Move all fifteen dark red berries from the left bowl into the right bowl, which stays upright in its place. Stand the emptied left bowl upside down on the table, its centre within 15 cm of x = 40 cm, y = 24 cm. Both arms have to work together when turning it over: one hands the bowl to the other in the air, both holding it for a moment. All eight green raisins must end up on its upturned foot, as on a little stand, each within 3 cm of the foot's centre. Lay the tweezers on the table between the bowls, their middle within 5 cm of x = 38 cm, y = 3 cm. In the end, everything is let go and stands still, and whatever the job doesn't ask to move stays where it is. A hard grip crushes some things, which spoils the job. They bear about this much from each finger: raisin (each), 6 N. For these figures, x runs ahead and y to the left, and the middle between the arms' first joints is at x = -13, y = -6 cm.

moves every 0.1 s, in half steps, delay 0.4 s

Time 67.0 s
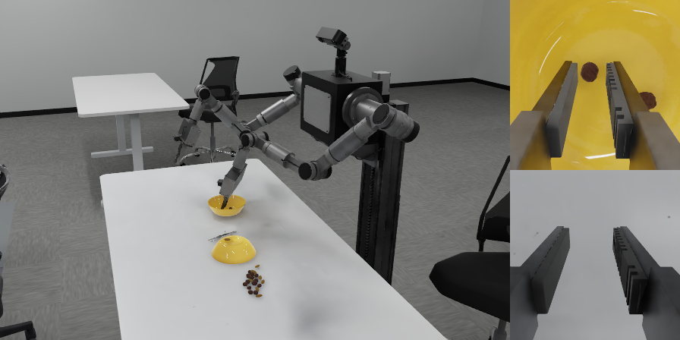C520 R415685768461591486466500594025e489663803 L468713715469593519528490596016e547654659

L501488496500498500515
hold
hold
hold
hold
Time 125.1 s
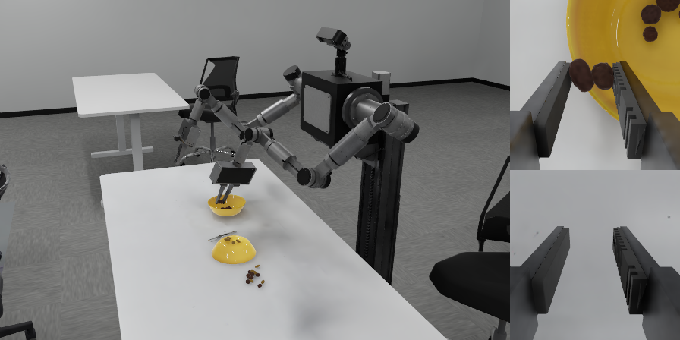C520 R415685768461591486466500594025e489663803 L467704707462591518581523554022e545655647

hold
hold
hold
hold
L498512500
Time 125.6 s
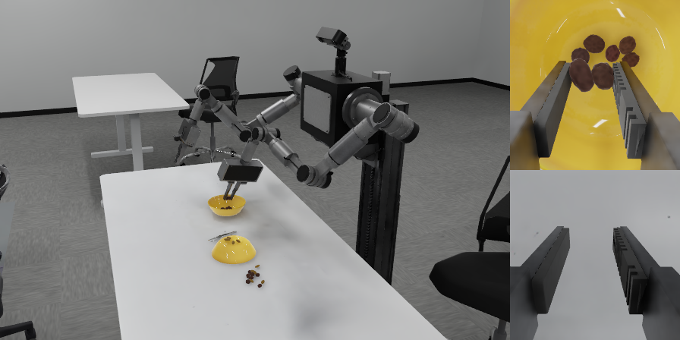C520 R415685768461591486466500594025e489663803 L473705718463591521584522550022e545654650

L498524502
L498520502e523522521
L498518502e527526528
L501522504
L500520502
L498510500502500500514e514512513
L498502500502500500507e514510513
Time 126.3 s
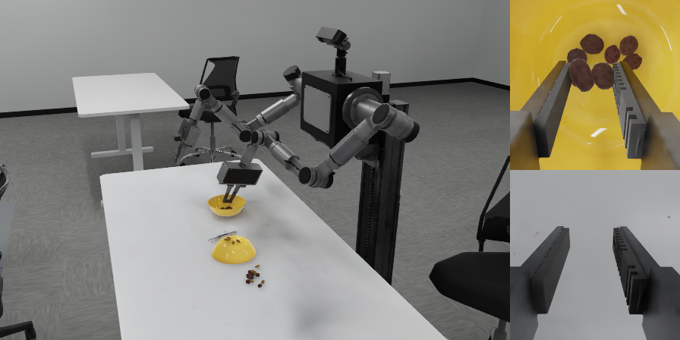C520 R415685768461591486466500594025e489663803 L472709719463590521584522550022e547657652

hold
hold
hold
hold
hold
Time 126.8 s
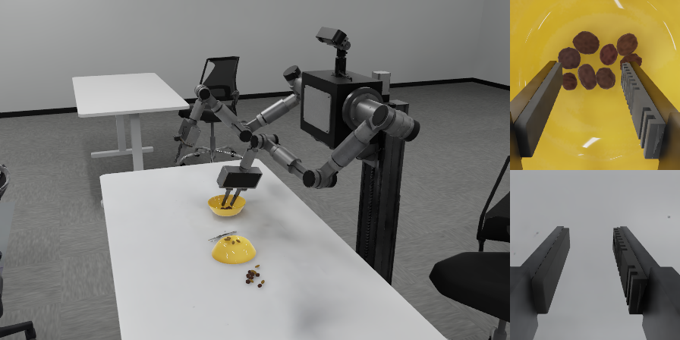C520 R415685768461591486466500594025e489663803 L472712719463590523584521551031e550660655

L503488496
L505476495
L506458489500500500540
L507444485498500500540e505500515
L504464491500500500539e507502518
L502490500502500500526
L502502500500500500513
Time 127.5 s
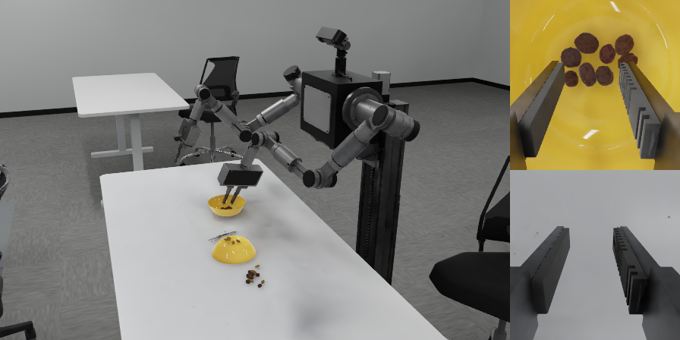C520 R415685768461591486466500594025e489663803 L473709719463590523584521550035e551660656

hold
hold
hold
L496500491500498500500e498498498
L485500471500490498500e497498495
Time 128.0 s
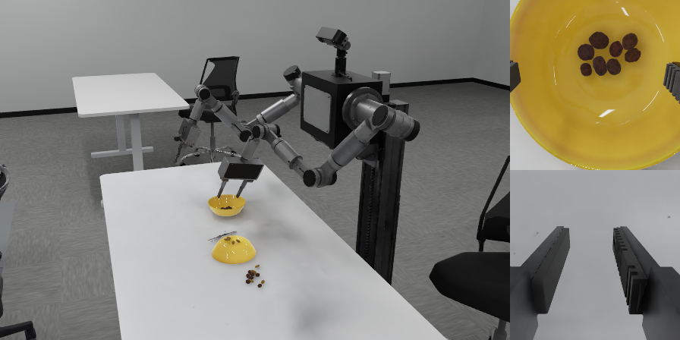C520 R415685768461591486466500594025e489663803 L473703717463590522584522550079e551659657

L472498442501478496500e496498491
L463500414501468496500e497500485
L455500384501458494500e494500479
L455500357503450493500e492498476
L459498336503444493500e493498472
L471502320504438491500e493496470
L485502310506432489500e491496470
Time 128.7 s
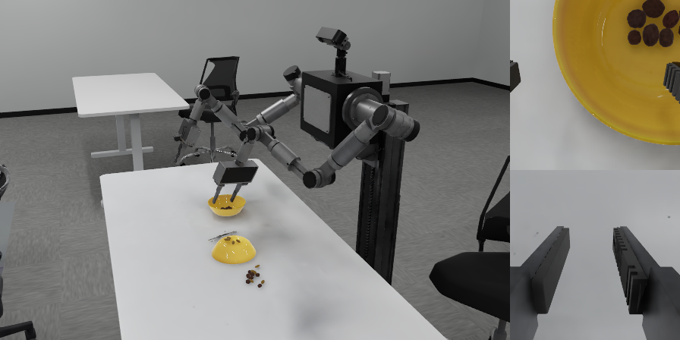C520 R415685768461591486466500594025e489663803 L467703702462591516573518565079e550660655

L504504303506428489500e492494468
L523506303507426487500e494494466
L541510312508426487500e494492468
L557510326510428488500e495494471
L573512341511430486500e495492473
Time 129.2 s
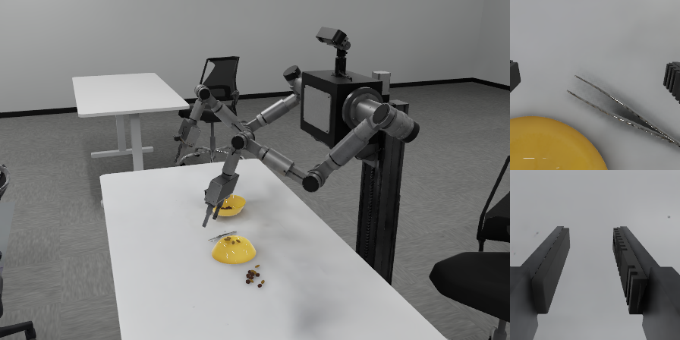C520 R415685768461591486466500594025e489663803 L460704656467594500527510596079e549659647

L581512362511432486500e495490475
L587514384513436486500e496492477
L585514406512442488500e496492479
L578512431510448488500e497494483
L569512448510456490500e497494485
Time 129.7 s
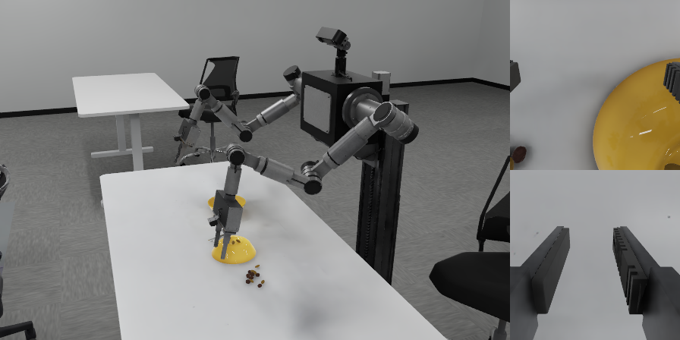C520 R415685768461591486466500594025e489663803 L474707609483598491461501592079e547657639

L558510462510466492500e498494487
L543506476507476493500e498496491
L525502486503486496500e499498496
L509502496e500500500
hold
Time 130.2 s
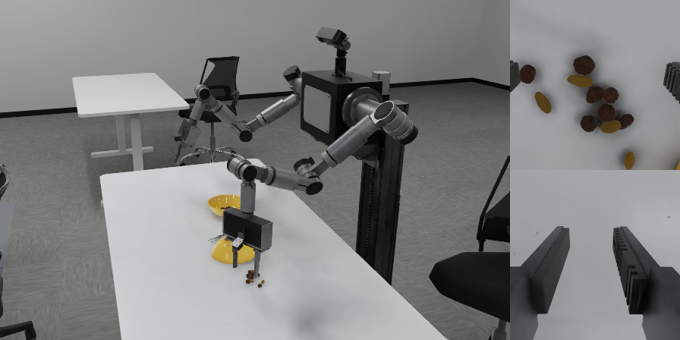C520 R415685768461591486466500594025e489663803 L495711589497600498423499563079e546655635

hold
hold
hold
L507504497500500500460
L513510494500500500460
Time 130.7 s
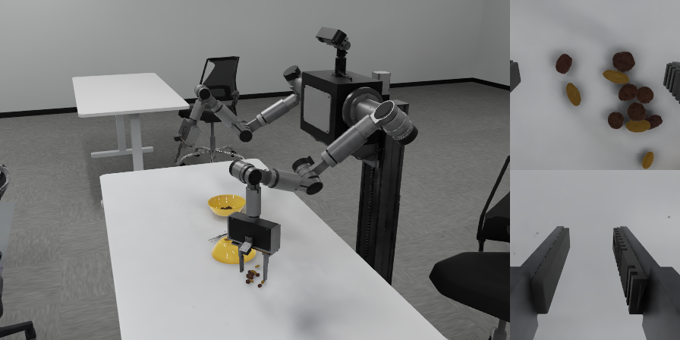C520 R415685768461591486466500594025e489663803 L500712586500600499417500556079e546655634

L515510495500500500460
L517512497500500500466
L517512495500500500479
L517512495500500500491
L511518498
L502524498
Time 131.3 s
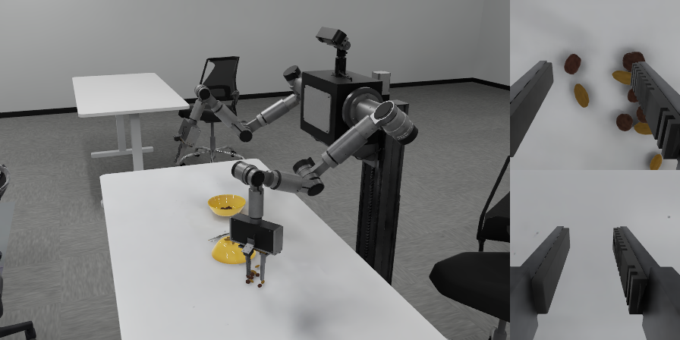C520 R415685768461591486466500594025e489663803 L502713585499600499417500556036e547656634

L500522500
L500516500
L500514500
L500512502
L500508502
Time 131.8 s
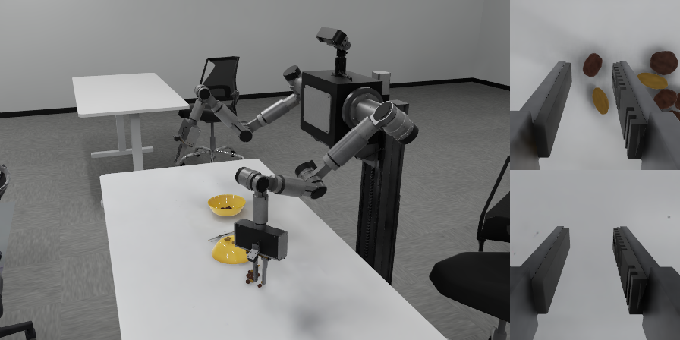C520 R415685768461591486466500594025e489663803 L505717584500600499417500556023e549659634

L500504500502500500485
L500502500502500500485
L500500500500500500494
hold
hold
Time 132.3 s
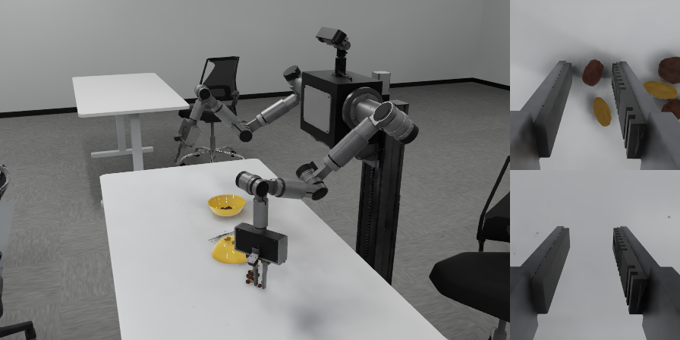C520 R415685768461591486466500594025e489663803 L505720584500600499417500556022e550660634

hold
L500488500
L500476500
L500458500
L500444500
L498466500
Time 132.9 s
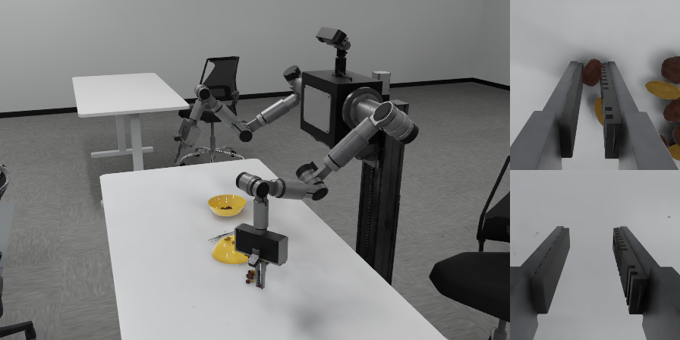C520 R415685768461591486466500594025e489663803 L505720584500600500417500556010e550660634

L498492500
hold
hold
hold
L495498503e500500502
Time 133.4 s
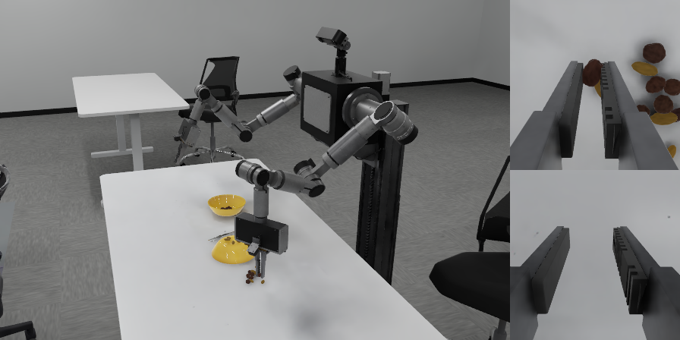C520 R415685768461591486466500594025e489663803 L505711584499600500417499555010e548657634

L480496510498506502500e499500504
L457494524495514505500e500502508
L433490540492522509500e500502512
L418488558492528511500e499502516
L408488578493532513500e498500520
L404486600493536515500e498500522
L402486624493540515500e499500526
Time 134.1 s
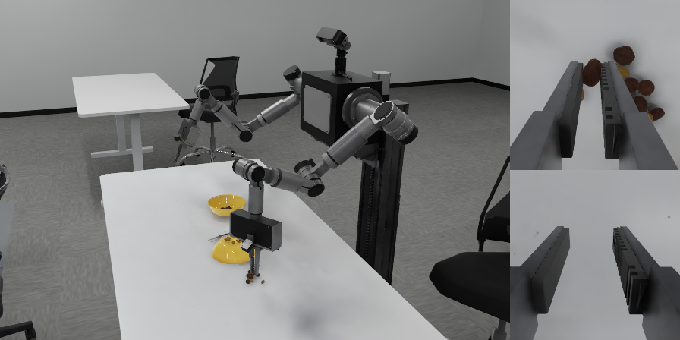C520 R415685768461591486466500594025e489663803 L498710587497600497421499562010e547657635

L407486647495542515500e497498528
L418488668497544514500e496498530
L436490681500544512500e496496530
L451492696500546512500e498496532
L473494700500546512500e502498535
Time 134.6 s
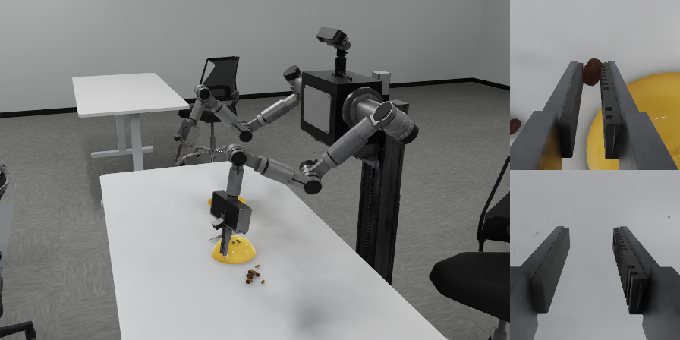C520 R415685768461591486466500594025e489663803 L473706613482598493446496584010e547657640

L494498694502542511500e502498535
L513502692503540507500e502496535
L528504678503538505500e500494533
L537506662503534505500e502494531
L542506636501530504500e503496527
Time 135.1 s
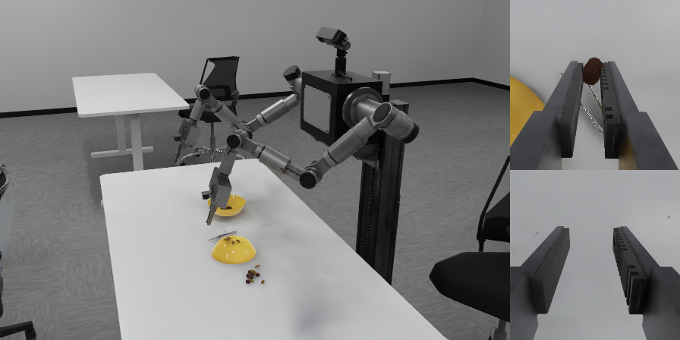C520 R415685768461591486466500594025e489663803 L459703664469595503485492599010e546656649

L543508616502526502500e502494523
L538508591502520500500e501496518
L531506565502514500500e501496514
L520504536500508500500e502498509
L508502512e501500504
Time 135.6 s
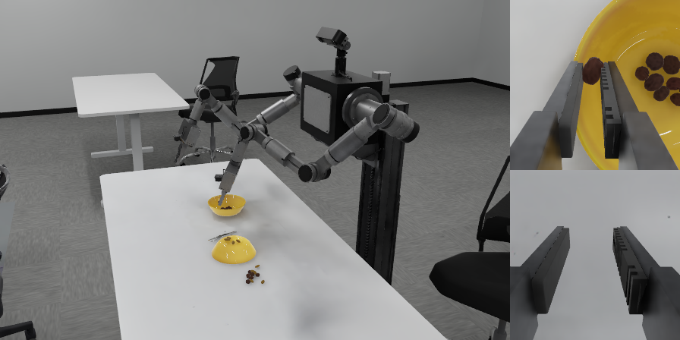C520 R415685768461591486466500594025e489663803 L467704706467593515518491598010e547654657

hold
hold
hold
hold
L495510495
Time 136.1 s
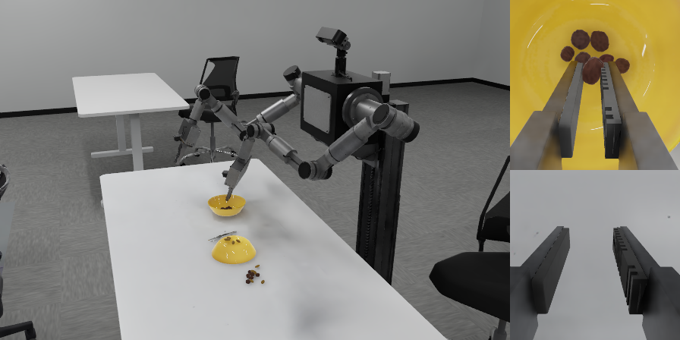C520 R415685768461591486466500594025e489663803 L473706718469593518526490596010e547654659

L492520488
L490522486
L494514491
L494514491e509510506
L492520488e511512504
L492524486
L494514491
L499506494500498500507
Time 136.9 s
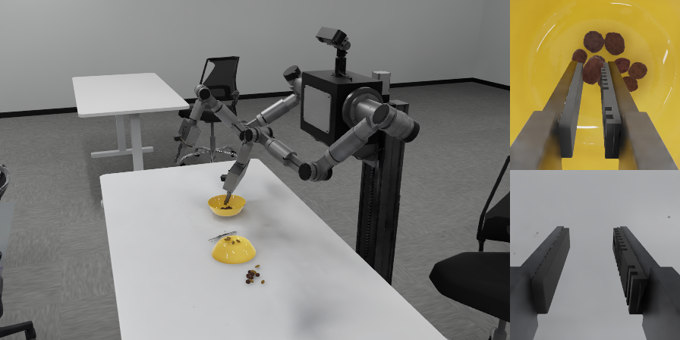C520 R415685768461591486466500594025e489663803 L471709716469593518526490596010e547654658

L500500500500500500507
hold
hold
hold
hold
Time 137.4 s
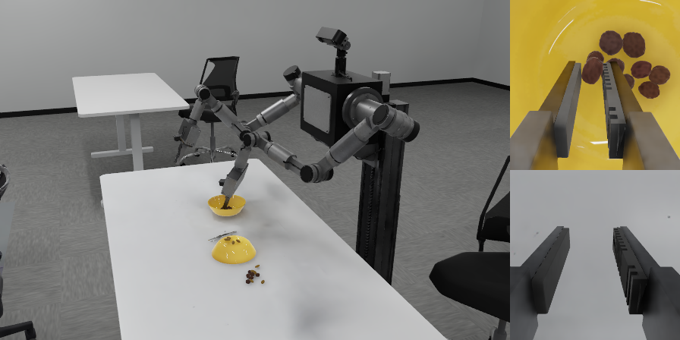C520 R415685768461591486466500594025e489663803 L470713714469593518526490596014e548656658

L501488496
L503478494
L508450487500500500519
L512424480500500500519
L507450487502500500511
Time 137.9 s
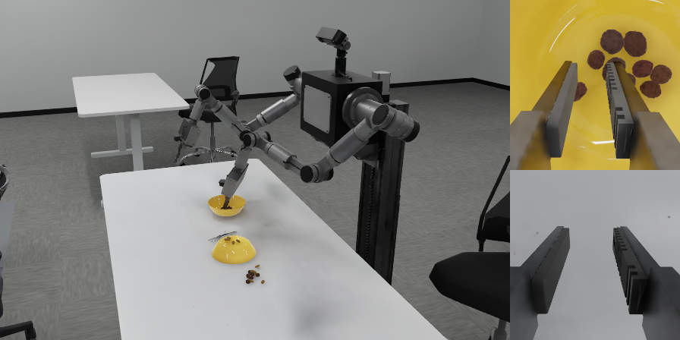C520 R415685768461591486466500594025e489663803 L470713714469593518526490596016e548656658

L501490496
hold
hold
hold
L497500493500498500500e500500500
